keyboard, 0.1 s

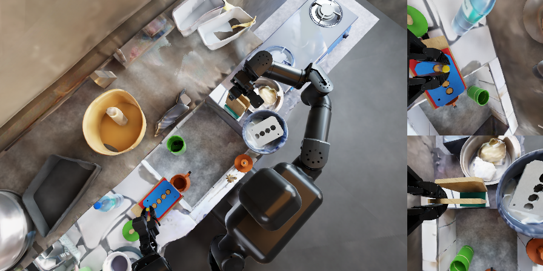R 154 1150 426, -8 99 9, -71 0 -70, 10. L -266 1168 -146, -20 77 61, 95 0 31, 16. Camera 1472, 0 98 19, 100 0 0

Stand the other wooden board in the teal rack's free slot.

R> f6 x10 L> x16
